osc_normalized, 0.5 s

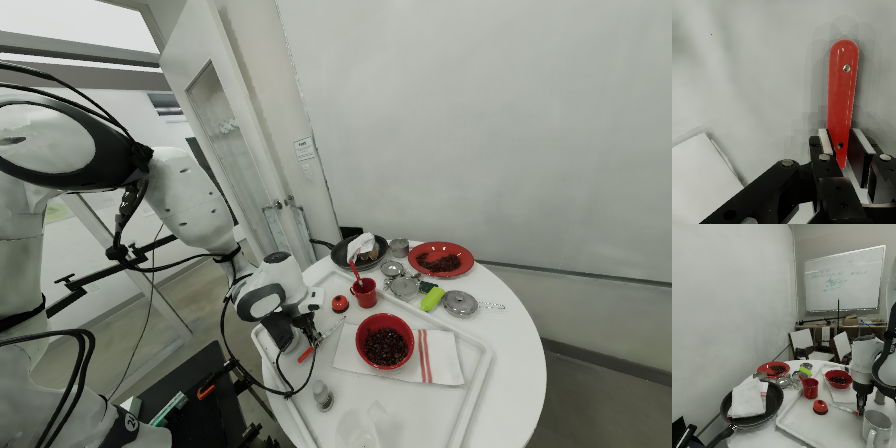R 423 -17 26, -2 -1 -100, 0 100 -1, 13. Camera 304 -470 592, 55 74 -38, 71 -66 -25

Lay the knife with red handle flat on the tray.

[0.002, -0.001, 0.004, 0.004, 0.000, -0.002, 1.00]
